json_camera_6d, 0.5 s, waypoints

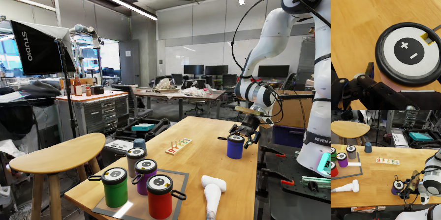R 356 176 841, -61 77 -18, -50 -19 84, 82. Camera 426, -1 -97 -23
{"arm": {"position": [0.356, 0.176, 0.841], "rotation": [-0.618, -0.604, -0.504, -0.500, -0.193, 0.844], "gripper": 0.082}}

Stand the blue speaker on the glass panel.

{"arm": {"position": [0.351, 0.178, 0.840], "rotation": [-0.623, -0.600, -0.502, -0.493, -0.198, 0.847], "gripper": 0.083}}
